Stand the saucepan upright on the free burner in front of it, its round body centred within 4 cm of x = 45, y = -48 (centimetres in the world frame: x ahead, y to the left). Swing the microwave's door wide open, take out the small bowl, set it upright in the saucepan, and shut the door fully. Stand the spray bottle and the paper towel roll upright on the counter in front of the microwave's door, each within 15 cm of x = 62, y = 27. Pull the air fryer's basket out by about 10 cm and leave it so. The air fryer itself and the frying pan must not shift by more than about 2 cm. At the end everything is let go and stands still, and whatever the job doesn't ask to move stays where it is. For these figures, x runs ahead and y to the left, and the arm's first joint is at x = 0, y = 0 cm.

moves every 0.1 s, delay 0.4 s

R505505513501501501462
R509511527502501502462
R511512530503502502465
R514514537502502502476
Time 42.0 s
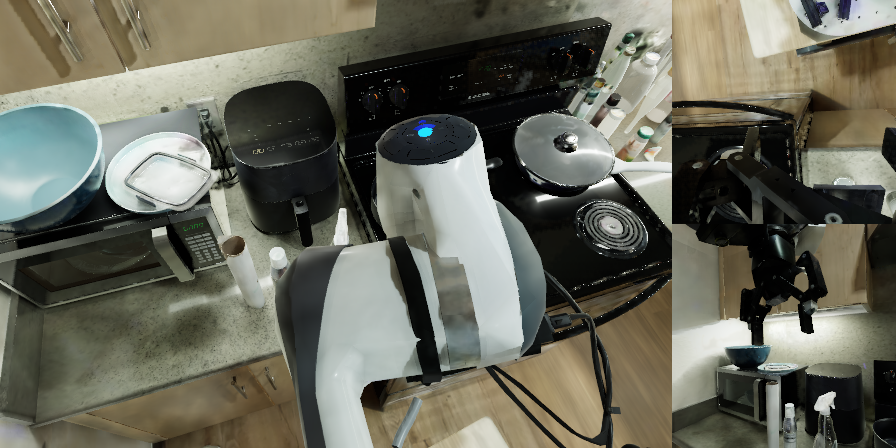C557 R535642297522597489404519480087e526584186

R515514542503502502486
R517513547503502502500
R514509537502502501500
R514509539502501501500
R514509542503501502500
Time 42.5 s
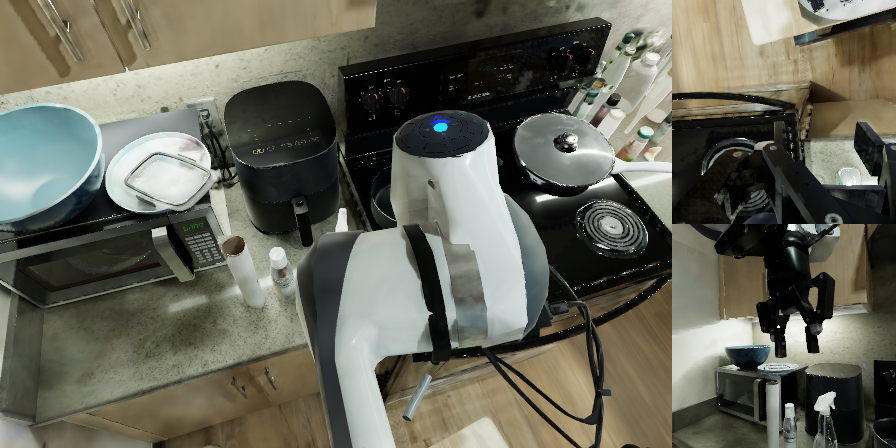C557 R537646304519598492403518482052e526582191

R516511547504501503500
R513508537503501503500
R512509539502501503500
R512510542503501503500
R513511548504501504500
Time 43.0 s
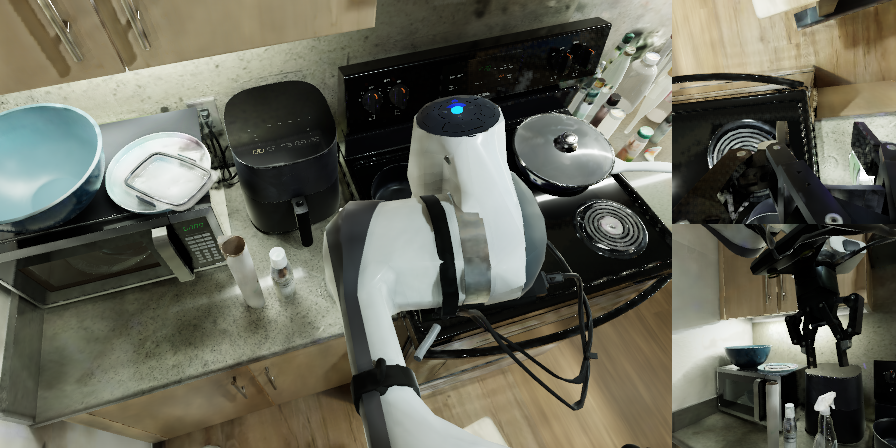C557 R541651316518598494403517486050e525578201

R510509539503501503500
R511510540502501503500
R512510543503501503500
R514512549504501504500
R512509540503501503500
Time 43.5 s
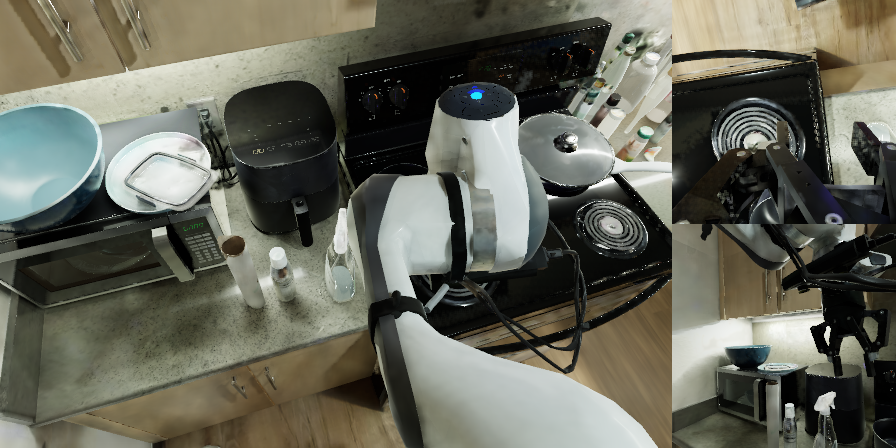C557 R547657330515599498402515489050e524576213

R512510541503501503500
R513511544503501503500
R514512549504501503500
R512509540503501502500
R513510542503501502500
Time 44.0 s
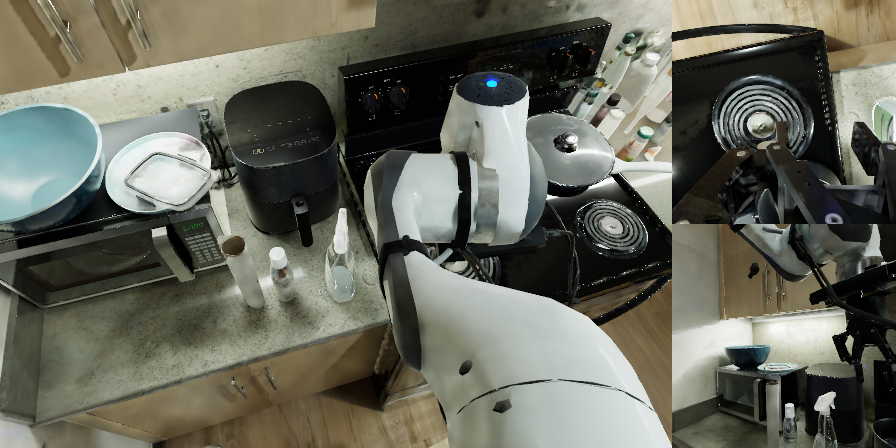C557 R551662343512599501401512492050e523576226

R514511545503501502500
R517512550504501503500
R515509541503501502500
R517511542503501502500
R517512545504501502500
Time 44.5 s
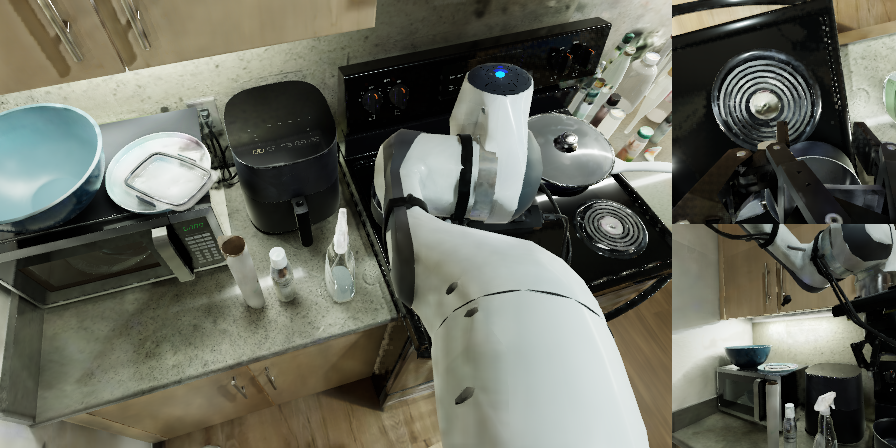C557 R554666354510599504401510495050e521577237

R519513550505501502500
R517510541504501502500
R517512542504501502500
R517513544504501502500
R518514549505501502500
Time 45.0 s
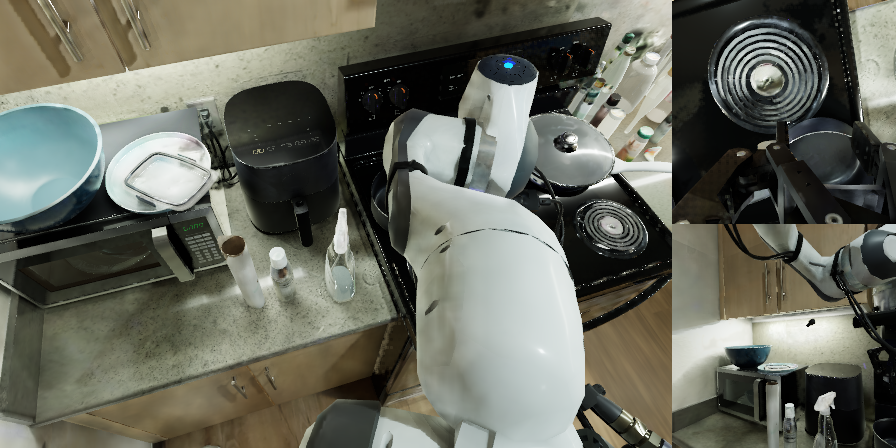C557 R558672369506600507400507498050e520581251

R515511541504500501500
R515516541503500501500
R514520542504500502500
R515524546504501503500
R513520538504500502500
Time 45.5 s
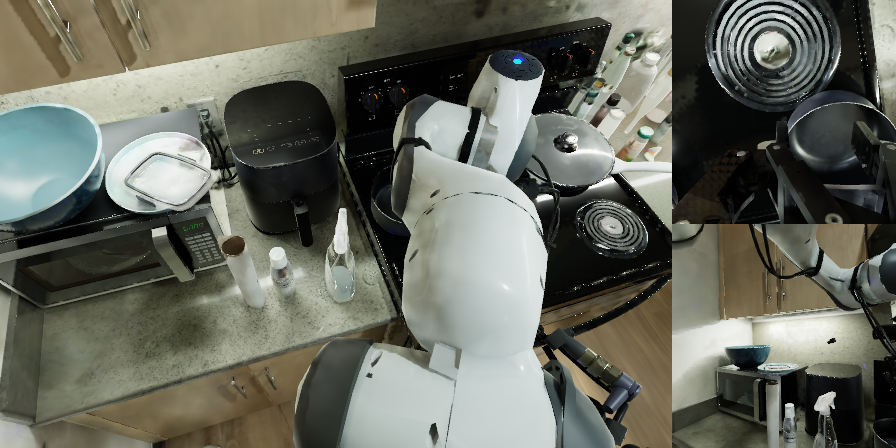C557 R562677381504599511400504501050e520587264

R512524537504500501500
R511528536504500501500
R510533538504500502500
R509525531503499502500
R508528528503499501500
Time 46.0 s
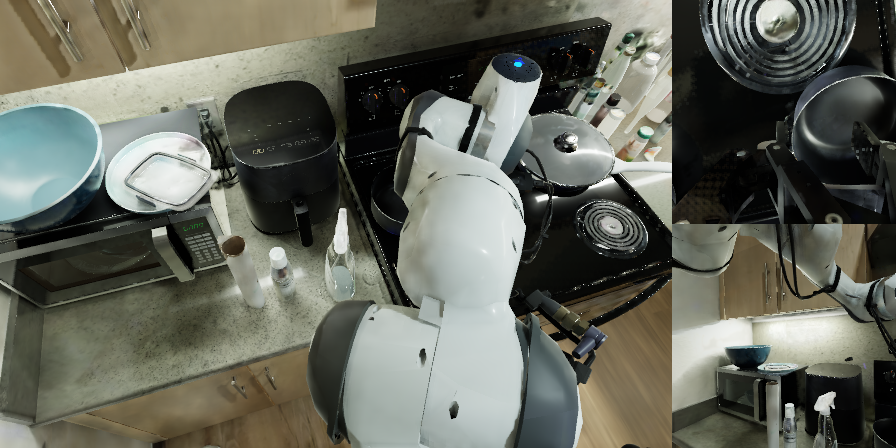C557 R566685392503599513400502503050e521595275

R507528525503499501500
R505527523504499501500
R504525521503499502500
R504519519503499502500
R504515517503499501500
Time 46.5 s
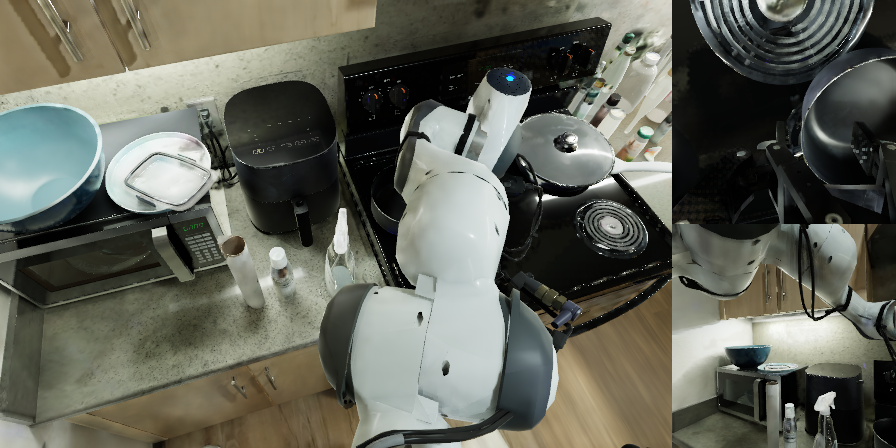C557 R568697400502599514400502503050e523604283

R504511515503499501500
R503509514503499501500
R502507513503499501500
R502507512503499502500
R502507511503499502500
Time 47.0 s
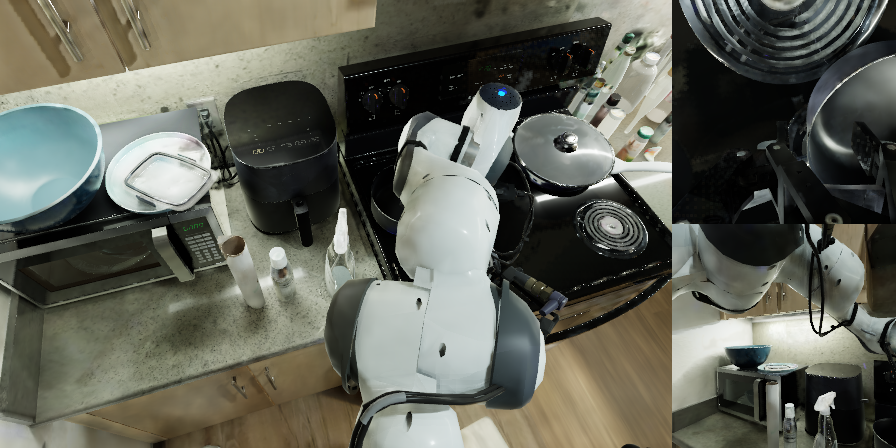C557 R569707404502599514400502504050e524610288

R502507511503499502500
R502505511503499501500
R502502511503499501500
R501500510503499501500
R501498509503499501500
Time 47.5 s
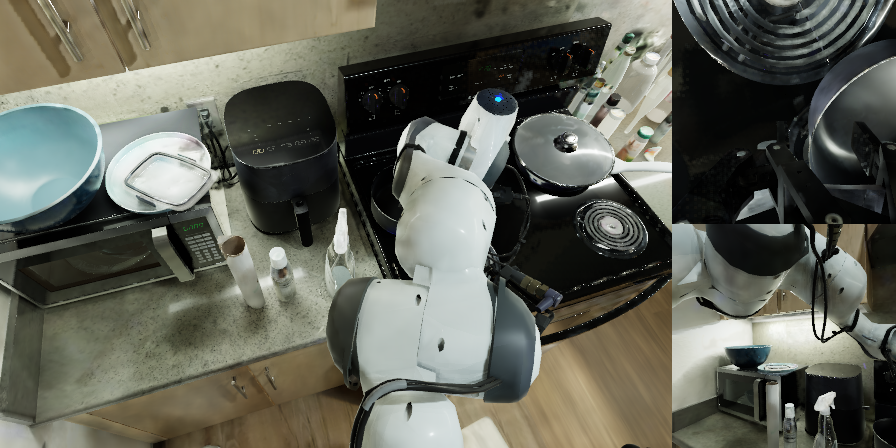C557 R569711405502599514400501504050e524612289

R501497509503499501500
R501497509503499501500
R501498507
R501500505
R501501503
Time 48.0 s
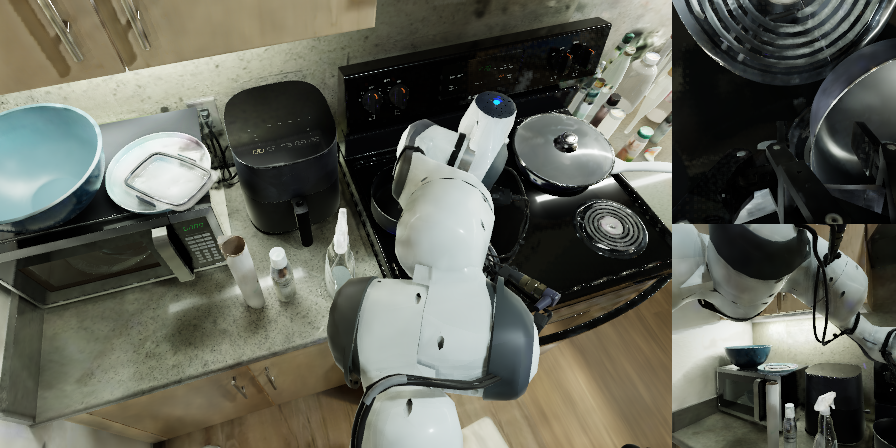C557 R569712406502599515400502504050e525613290

hold
hold
hold
hold
hold
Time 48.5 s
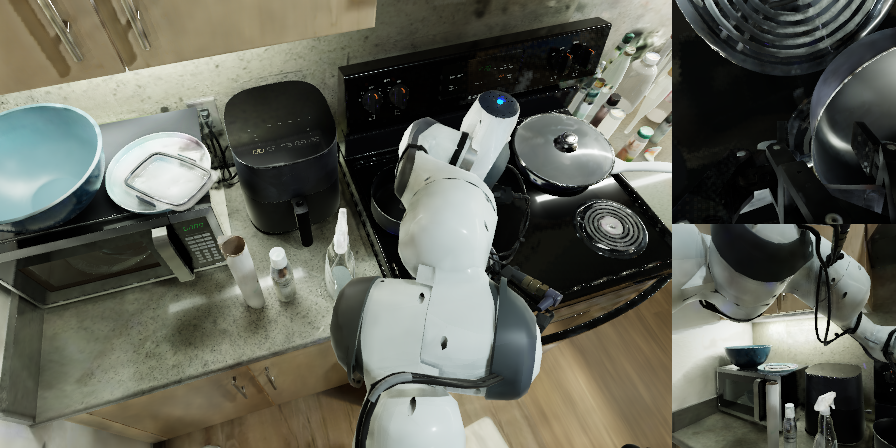C557 R569711408501598517400500503050e525614290

hold
R500508503
R500516507
R500525512500501500500
R501531515
R502531516
R502528516
R502520514
R502513512
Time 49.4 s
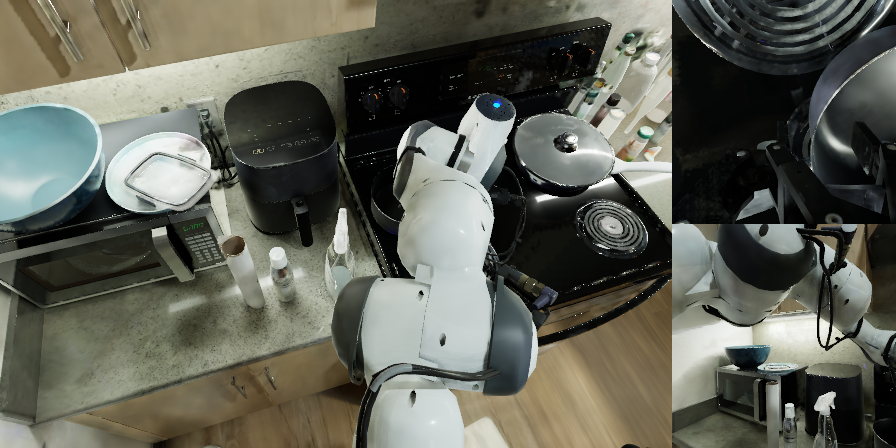C557 R569716409501599517400500502050e526616292

R502506509
R501502506500503500500
R500500503500503500500
R500499502500503501500
R499499501500503501460
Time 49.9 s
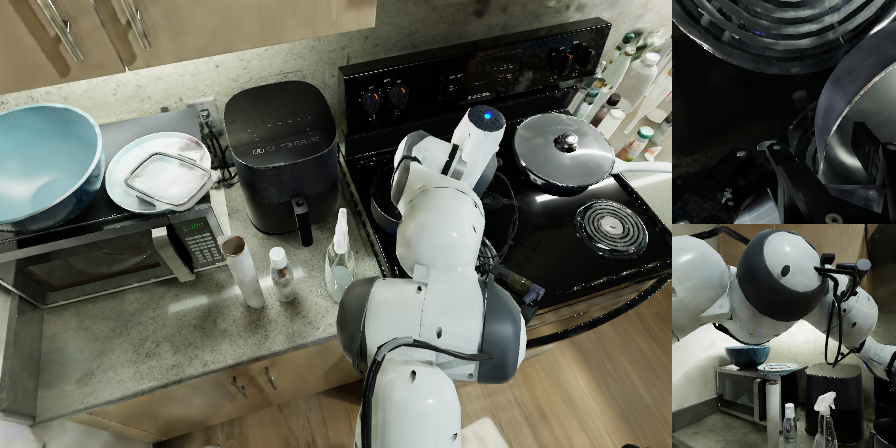C557 R569725413501599517400501502050e527624296

R500499500499503501460
R499500500499502500460
R499500499499501500463
R499501498499501500474
R500500498499500500484
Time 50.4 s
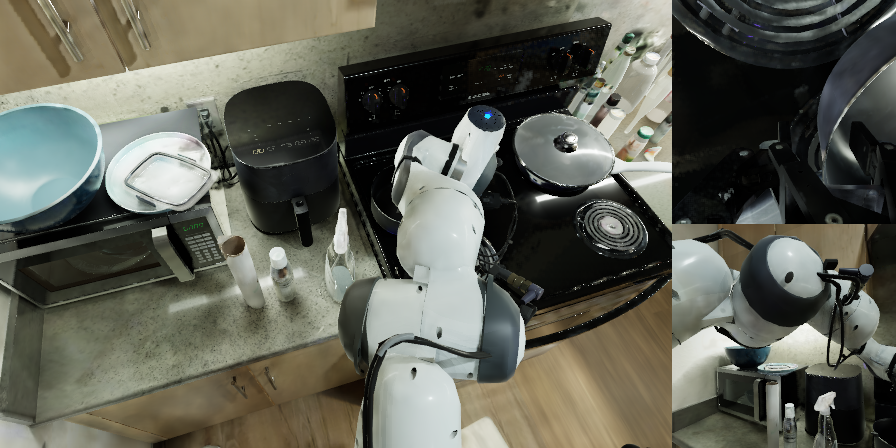C557 R569725414501598518400500503042e528626296

R501500497499500500493
R502501497499500499493
R502502497499500499493
R502502497
R502502497
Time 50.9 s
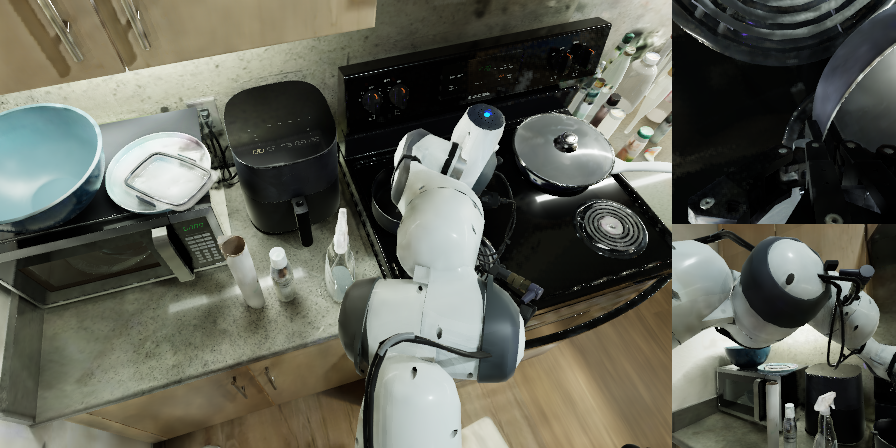C557 R569725415500598518400500504007e528626296

R502502497
R502502497
R502488497499500502493
R502475496500500504493
R510471485500499505493
R517469474501499506494
R518469470502499506494
R516471464502498506494
R511473461503498506494
R508476459504497506494
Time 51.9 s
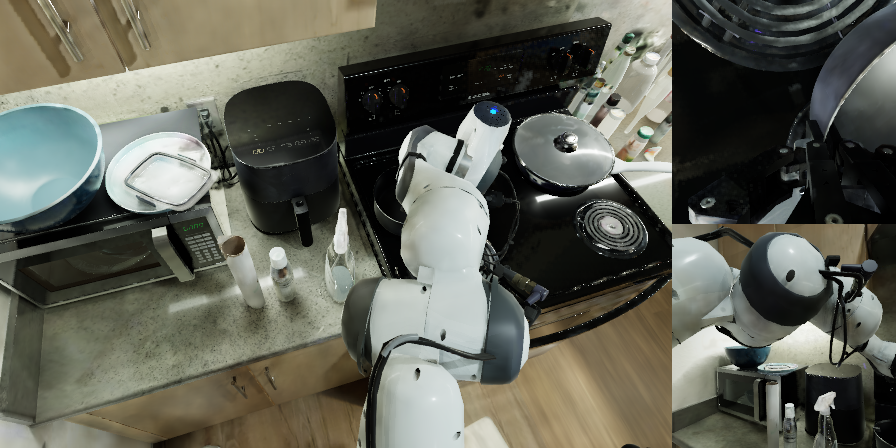C557 R571723413499599516400498506006e529625296

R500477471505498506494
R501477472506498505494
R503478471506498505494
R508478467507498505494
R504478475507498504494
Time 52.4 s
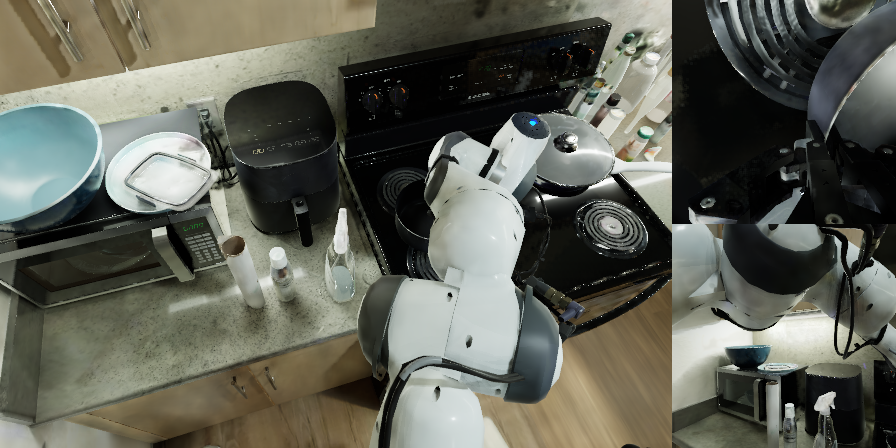C557 R583721401497599513400496506006e533618291

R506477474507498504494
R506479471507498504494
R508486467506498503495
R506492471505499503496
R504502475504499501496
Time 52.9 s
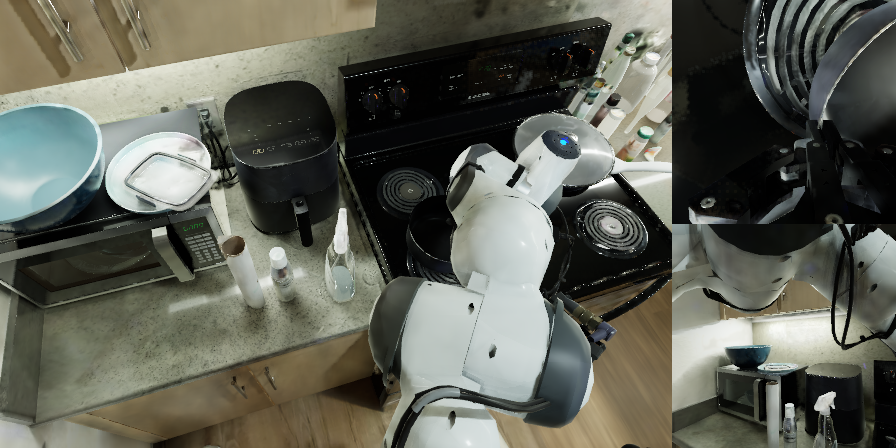C557 R591720388494599513400493506005e536610286

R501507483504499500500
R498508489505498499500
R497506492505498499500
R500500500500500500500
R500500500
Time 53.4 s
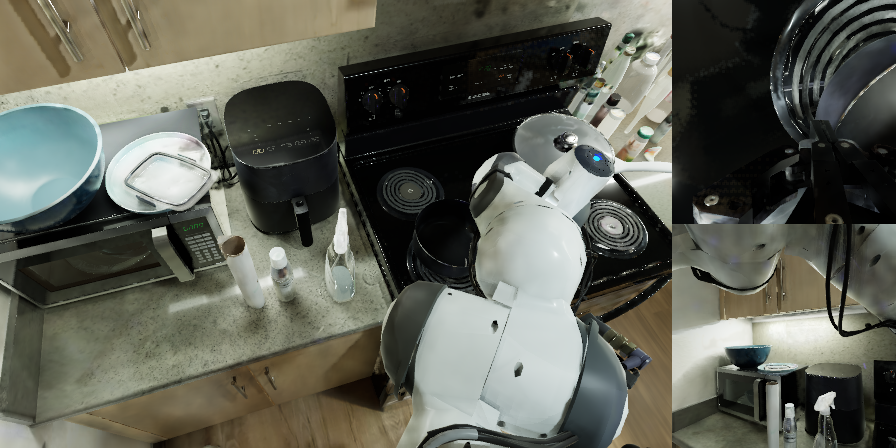C557 R597718377492599513401491506000e538605281

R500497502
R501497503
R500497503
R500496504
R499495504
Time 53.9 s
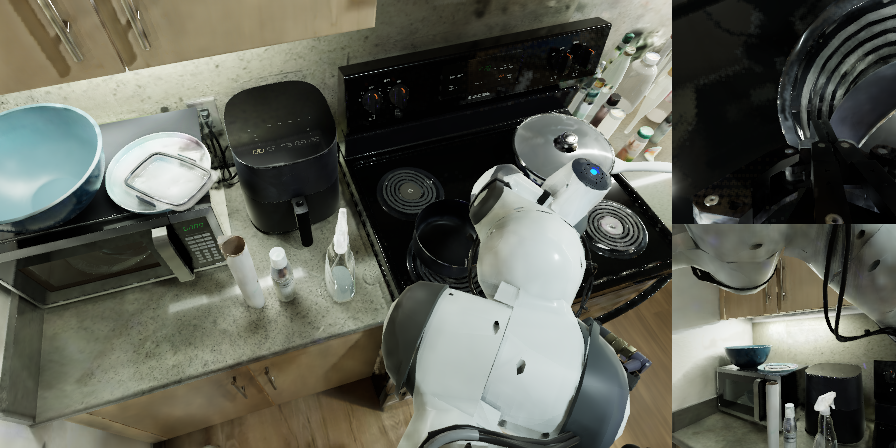C557 R598722374493599512400492506000e538605280

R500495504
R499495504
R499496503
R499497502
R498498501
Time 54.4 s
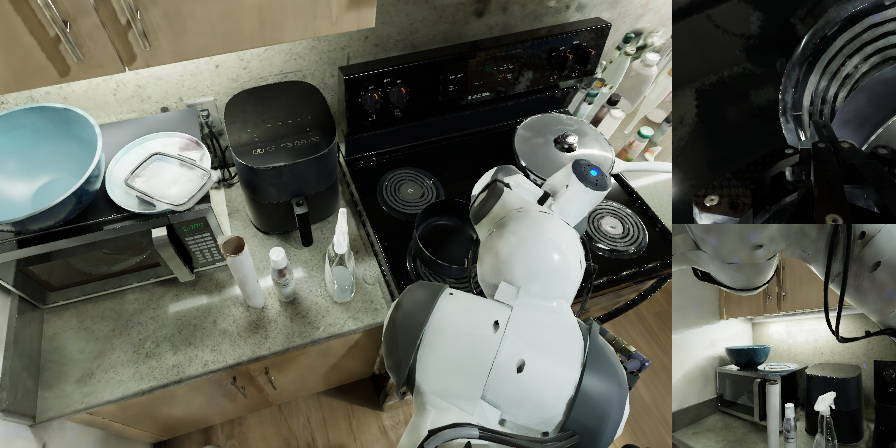C557 R598722374493599512400493506000e538605281

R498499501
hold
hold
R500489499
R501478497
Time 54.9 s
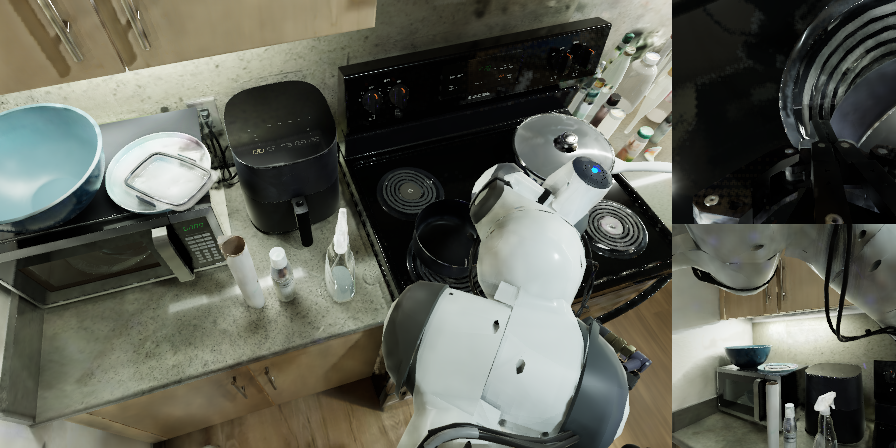C557 R598721375493599513400493506000e538604280

R502468498501500499540
R501461498501500498540
R497469504501500497540
R493480508501500495537
R491491511500500495527
R493499509500500495518
R496501509500500494508
R501502508501500494500
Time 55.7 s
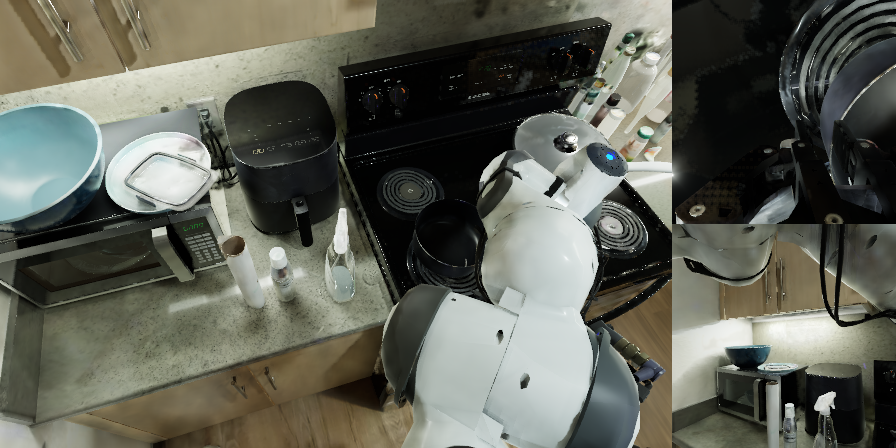C557 R599711377494599516400492506027e537602278

R502502508501500494500
R503503509501500494500
R502503509501500493500
R503504509501500493500
R503505507501500494500
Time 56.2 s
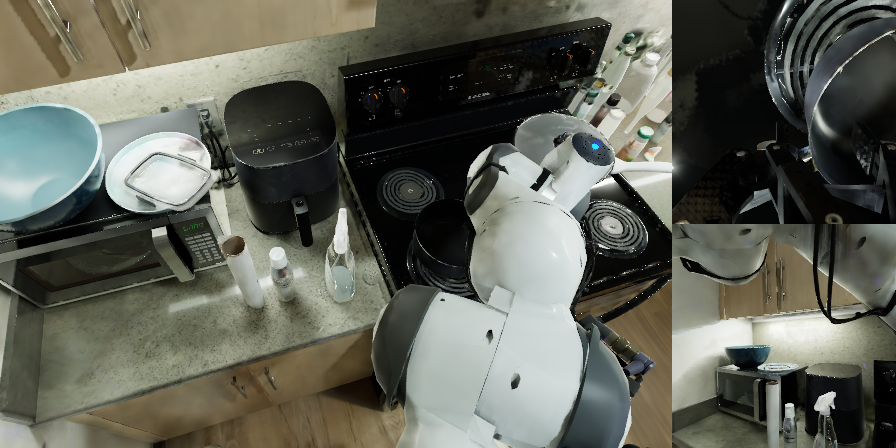C557 R594709380495599516400494507050e535601278

R505505504500499495500
R506505501500499495500
R507504501500500495500
R507504501500500496500
R506504501500500496500
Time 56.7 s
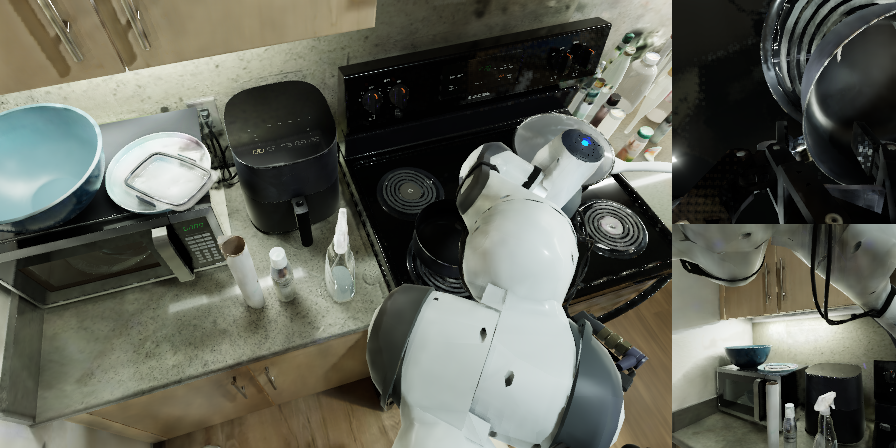C557 R593709383498598518400496507050e534601278

R504504501500500496500
R502504500
R500502500
hold
R500499498
R501499498
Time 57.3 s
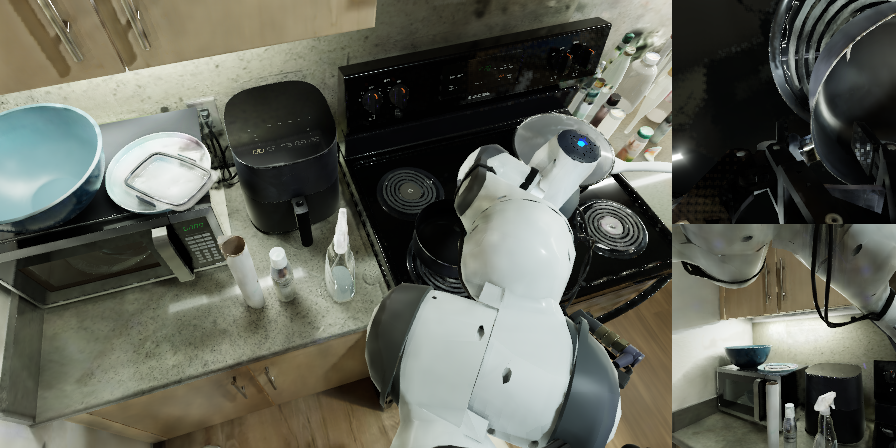C557 R594710383500598518400499507050e534601279

R500499498
R499499499
R498499499
R498499499
R499498499
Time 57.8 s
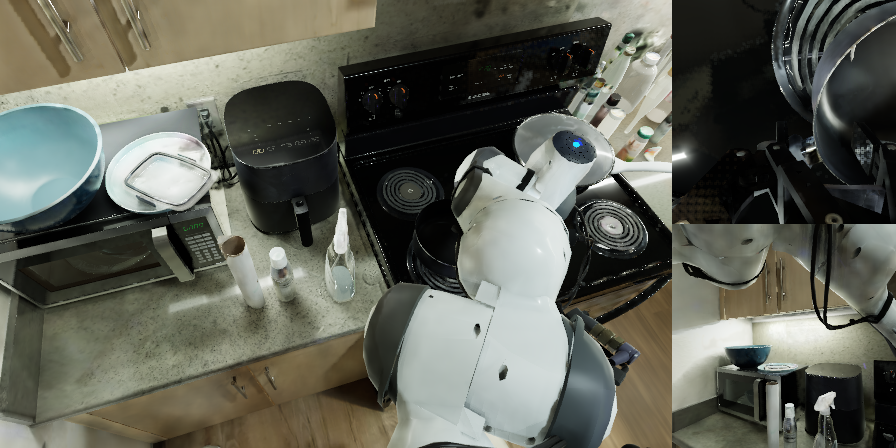C557 R595711384502598518400501507050e533602279

R498498499
R499498500
R499498500
R498498500
R498499499
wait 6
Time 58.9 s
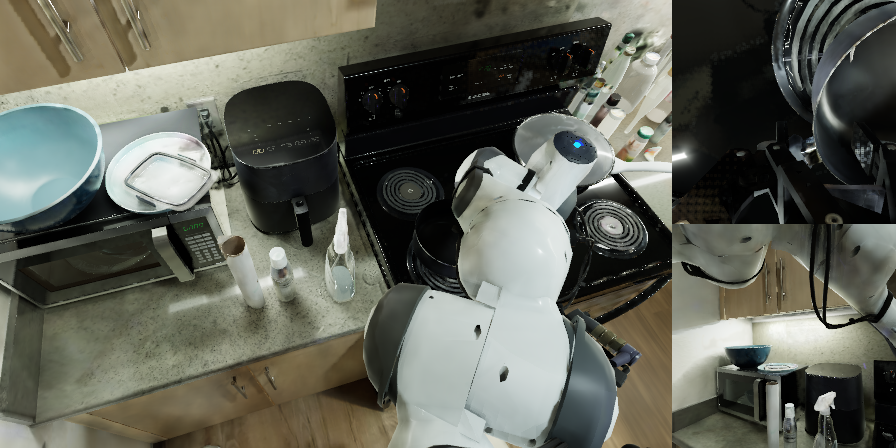C557 R595710383502598518400501507050e533601279

hold
R501509502
R501519504
R501529506
R502537509
R503539510500501501500
R504538511
R505529511
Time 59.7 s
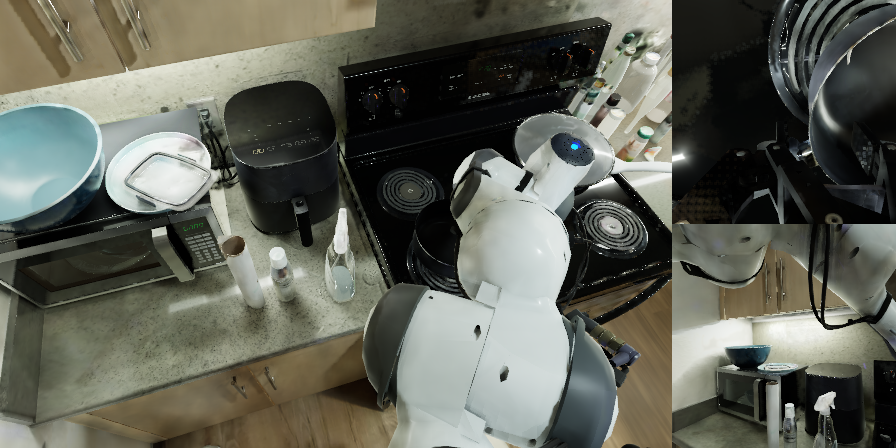C557 R594712383502598518400501507050e533602279

R506521513
R506513513
R505508513
R505506512
R505505511
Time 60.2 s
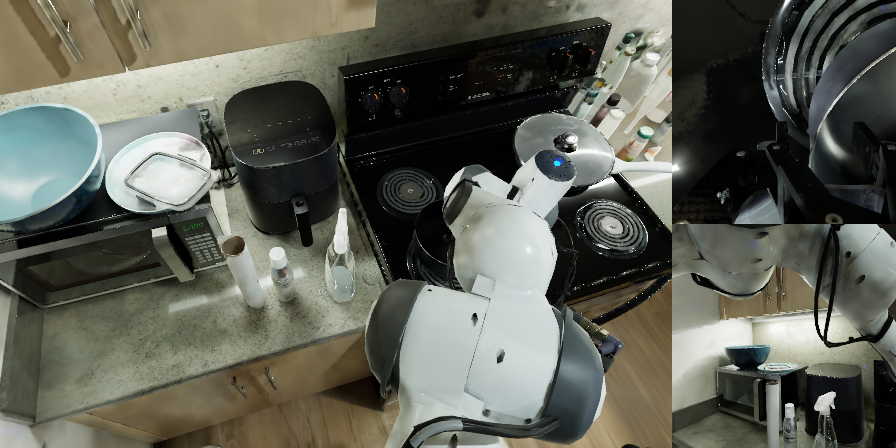C557 R593722383502599516400501506050e534606283

R505506510502501501460
R505506510502501501460
R504506509501501501460
R503505507501500500464
R502503504500500500474
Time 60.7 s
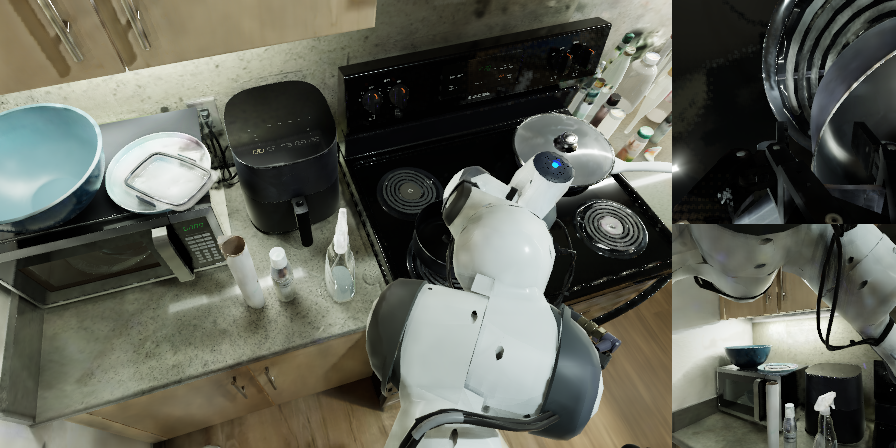C557 R593724383502599517400501507050e535607284

R501501502500499500484
R500499500500499500492
R500501498499499500493
R500501498499500500493
R500501498
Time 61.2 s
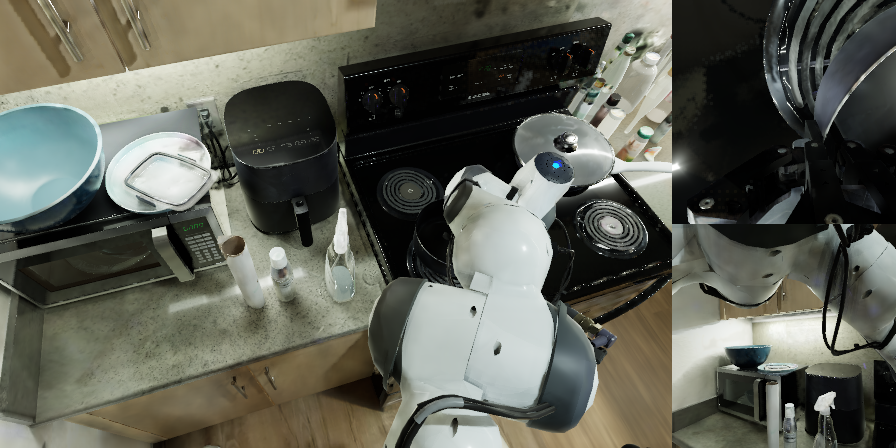C557 R594726386502598518400500508007e535609285

R500501498
R500501498
R500501498
R501490493500500504493
R501479488500500508493
R504481479501499508493
R505483472501499507494
R502484472502500506494
R495483473502500505494
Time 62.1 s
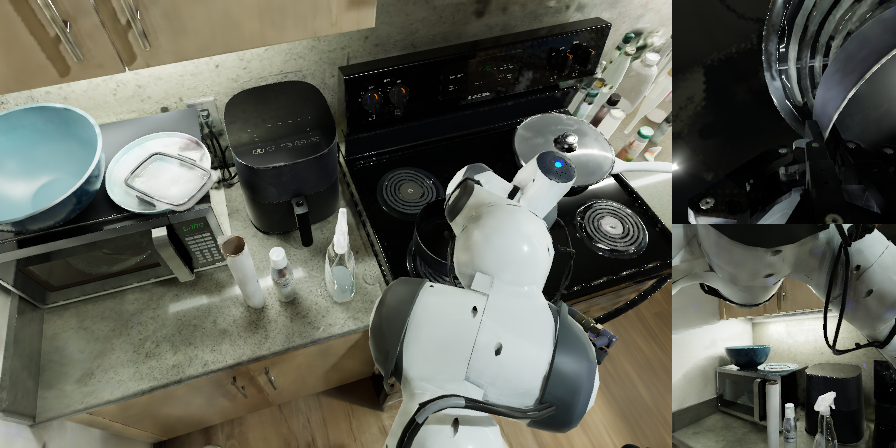C557 R594725386500598518400498509006e536609285

R490482477502500504494
R487485483502500503494
R487488488502500501494
R488491491
R489494493503500499494
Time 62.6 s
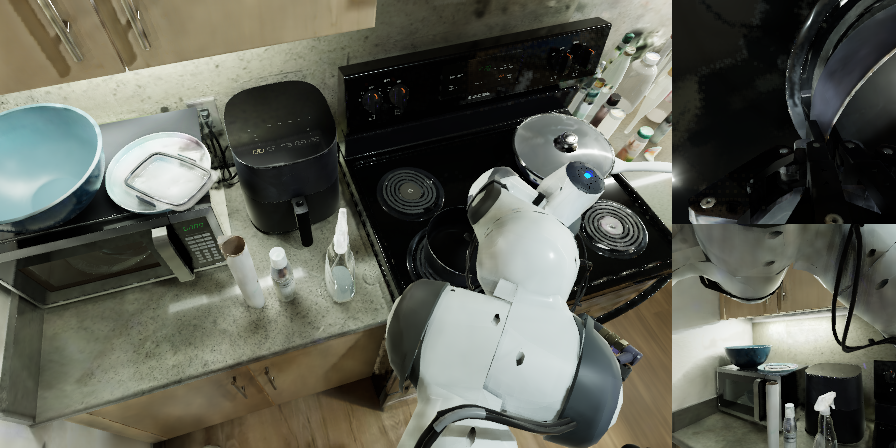C557 R600726379495598517401494508006e540608283

R490496494503500498494
R490497494502500498494
R490497494
R490497494
R490497494
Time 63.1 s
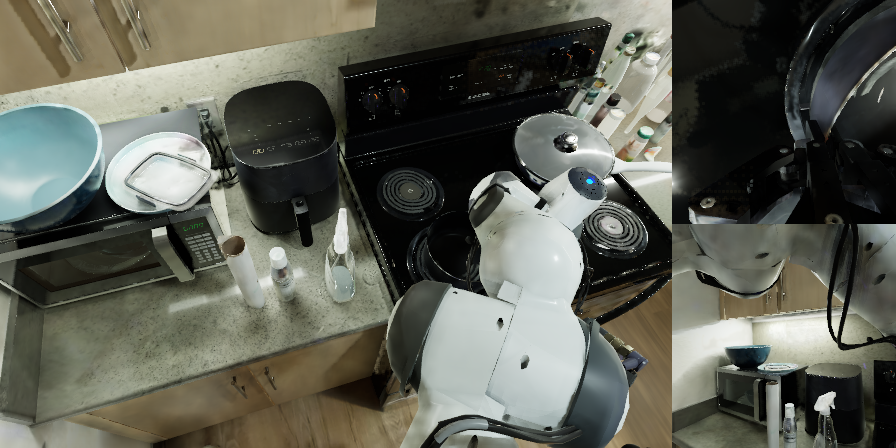C557 R599726376495599516401493508006e540607282

R490497494
R490497494
R492497494
R495497495
R499497496
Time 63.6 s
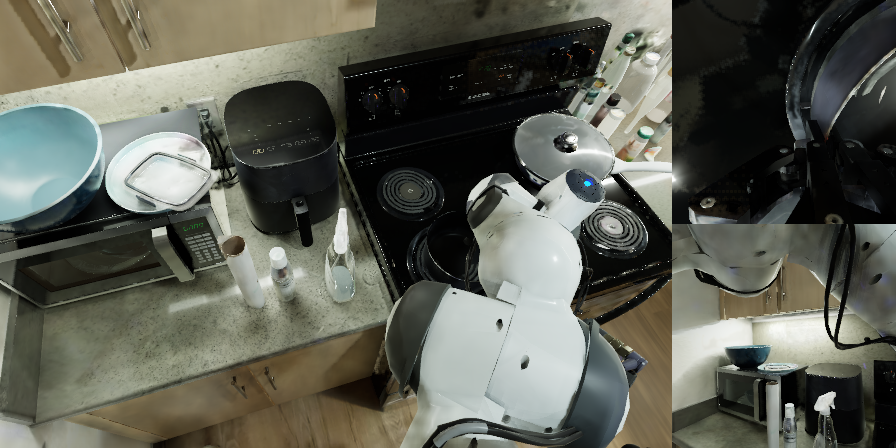C557 R599726376496598518400495508006e539606281

R501497498
R502497499
R503497500
R503497501
R503497501
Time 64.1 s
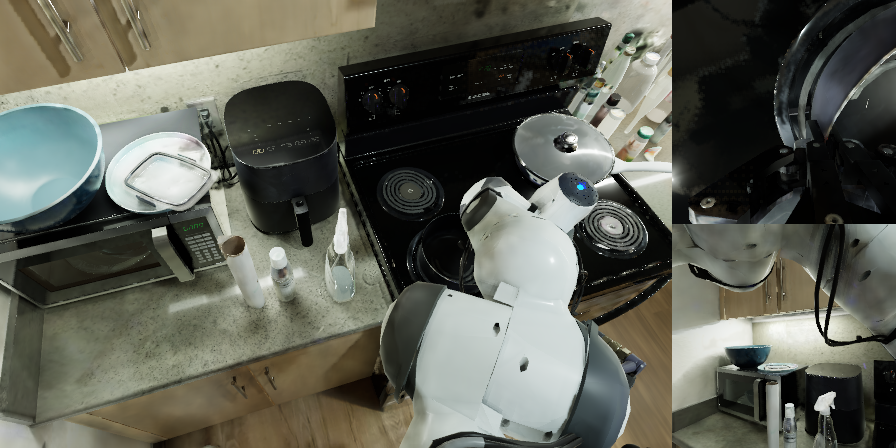C557 R596726375496598518400495507006e538604280

R503497501
R503497501
R502498501
R501498502
R501498502
R500499502
R500499502
R500499502
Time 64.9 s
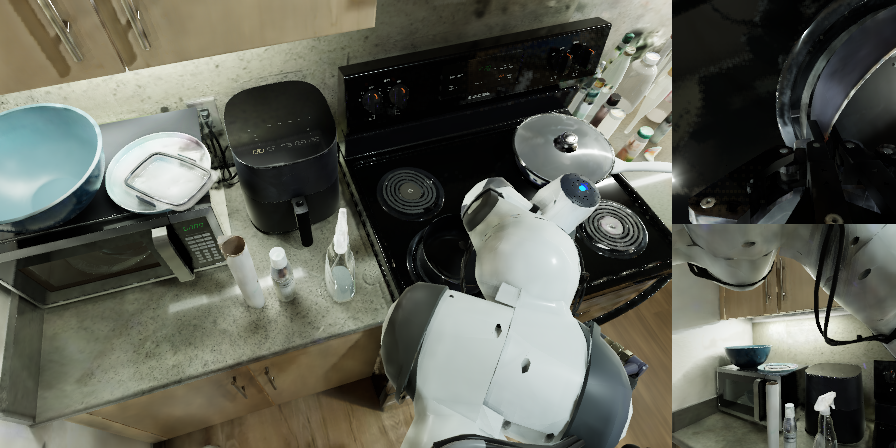C557 R597726374496598518400495508006e538604280

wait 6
R499501500500500500536
R499501500500500500536
R499501500500500500535
R499504498499500500524
R498506497499500501515
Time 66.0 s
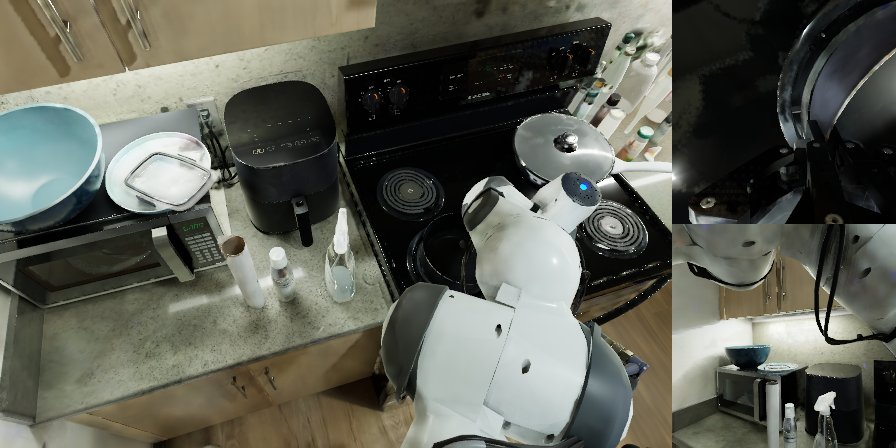C557 R597725375497598518400495508007e538604280

R499506497499500500505
R499505497
R500505498
R500505498
R501504499
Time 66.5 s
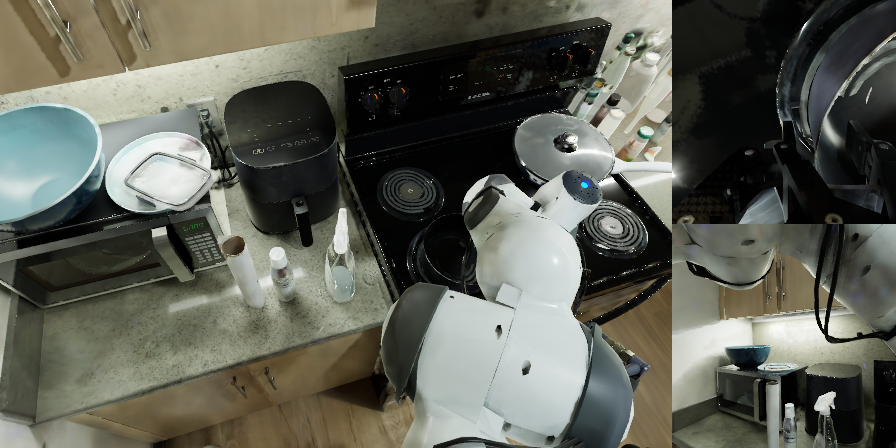C557 R597724375496598519400495508042e538603279

R501502500
R502501501
R502500501
R502482498
R501463495
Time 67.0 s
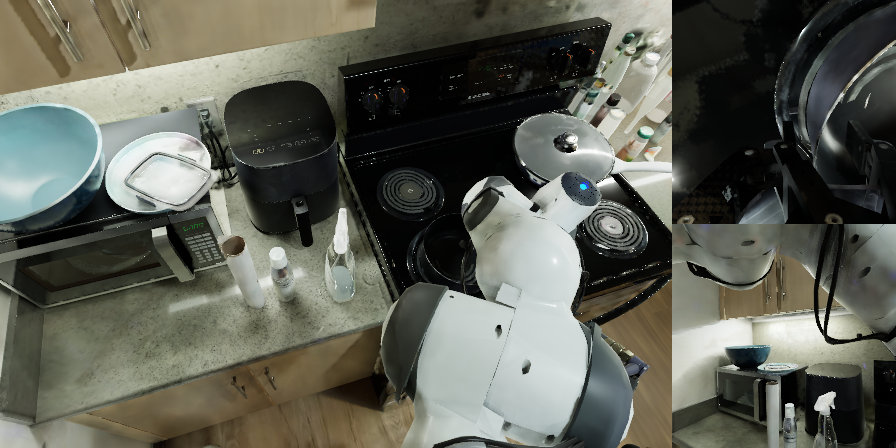C557 R596725374496598518400495508042e538603279

R489443494500501499520
R475429491499502500520
R455426490498503501517
R442430489498503501508
R435436488498503500500
R434441487497503500500
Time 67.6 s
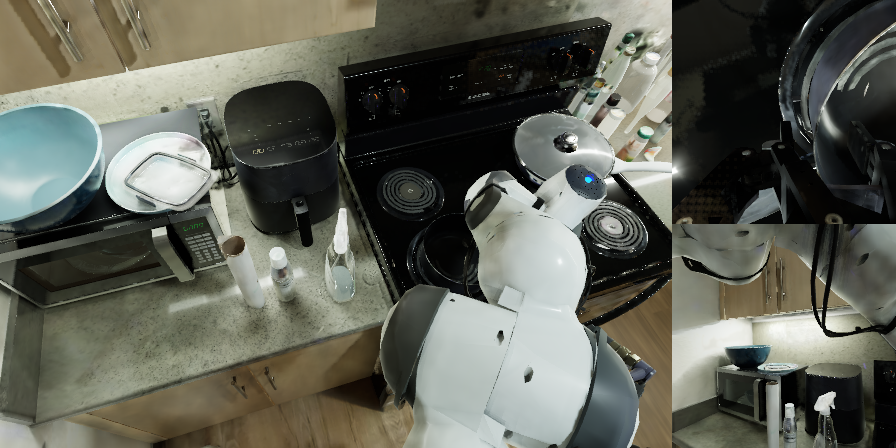C557 R597718375498598519400496507050e536600277

R434444486497504500500
R436445486497504500500
R443454485498503500500
R449462485
R454470485
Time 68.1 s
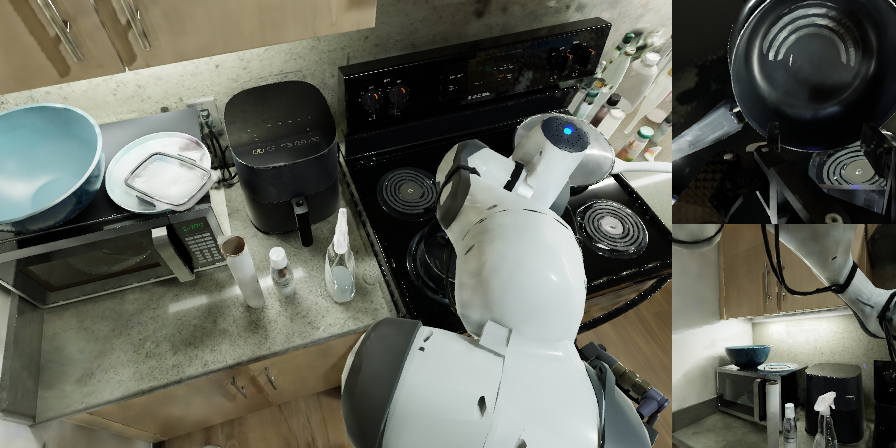C557 R577694376499598518400498508062e527588265

R466480486
R465484487498501501500
R462486487499500500500
R456485487
R462487488
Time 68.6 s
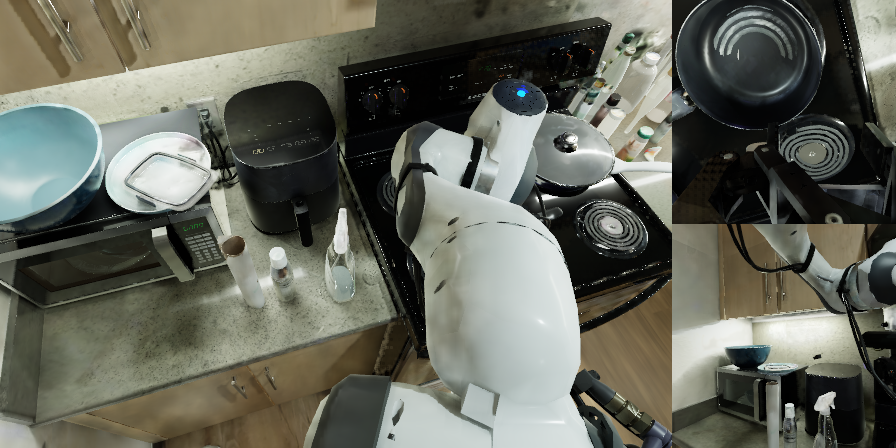C557 R557678375500598518400499509062e521582254

R460489487500499501500
R459491486
R455493485500498500500
R463494487
R462495488501498500500
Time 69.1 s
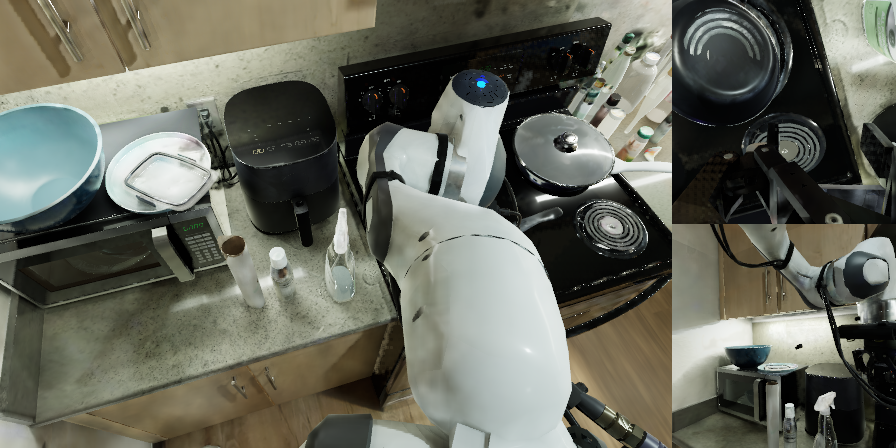C557 R544674374500598519400499507062e519580249

R461496489501498500500
R457497489502498500500
R465497490
R463497491502499500500
R462497491502498500500
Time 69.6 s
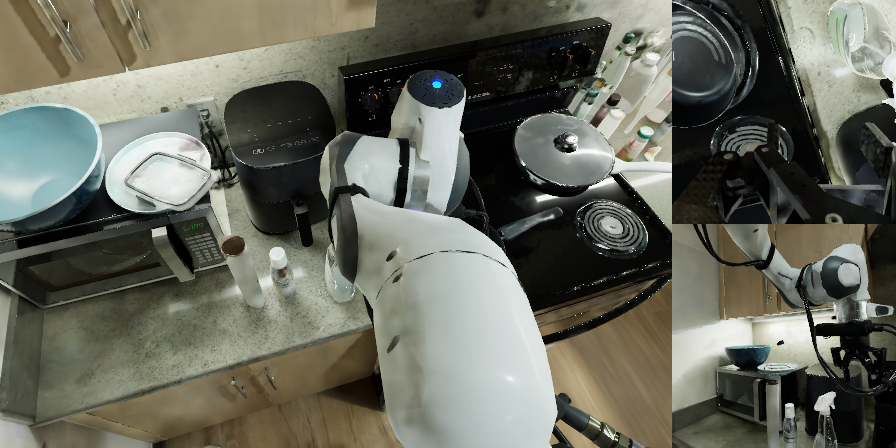C557 R527672372499598519400499502062e517578244

R457497491503497500500
R465498491503498500500
R464498491502499500500
R463497491502499500500
R458497491503498500500
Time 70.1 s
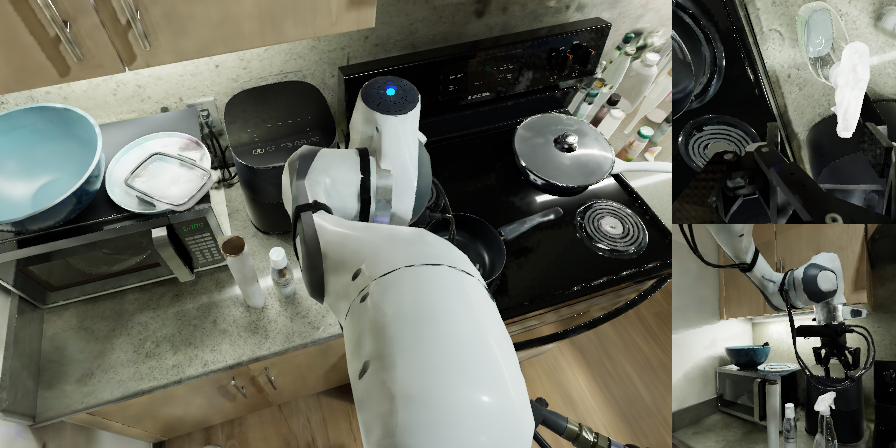C557 R512672370498598520400498497062e515578241

R466497492
R464497492502498500500
R463497492502498500500
R459497492502498500500
R466497493
